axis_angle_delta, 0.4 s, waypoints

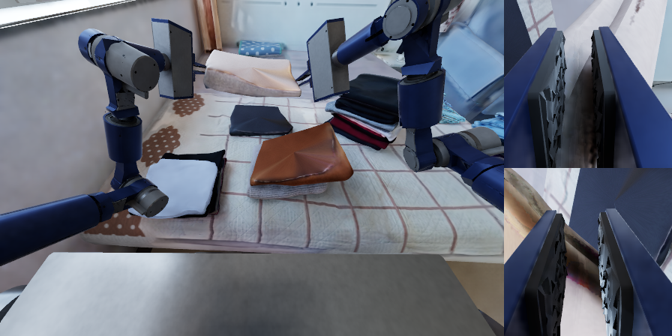R 675 -164 317, 77 19 -61, -57 -24 -79, 11. L 693 153 341, 88 -28 -38, 36 -13 92, 9. Base. Camera 116 0 539, 65 -1 -76, 0 -100 2

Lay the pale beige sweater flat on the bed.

right position: 0.0 0.0 0.0; rotation: 0.78 -0.39 0.50 0.3; gripper: 1.0
left rotation: 0.11 -0.38 -0.92 0.3
base: -1.6 -1.0 -1.3
